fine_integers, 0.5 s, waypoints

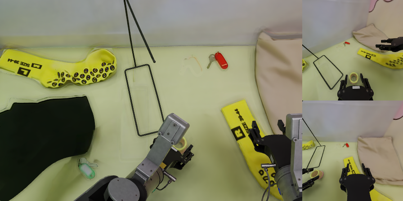R 403 -260 111, 85 3 -52, 4 -100 0, 52. L 380 -58 54, 62 -45 -65, -59 -81 0, 52. Camera 154 -5 851, 39 2 -92, 1 -100 -1
40345,-26042,11074,-27228,-456,-15246,5154,37977,-5848,5433,25086,-8135,11634,5165

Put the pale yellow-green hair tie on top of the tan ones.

40335,-26044,11051,-27234,-439,-15240,5248,37418,-5459,7759,24939,-8113,11797,6342
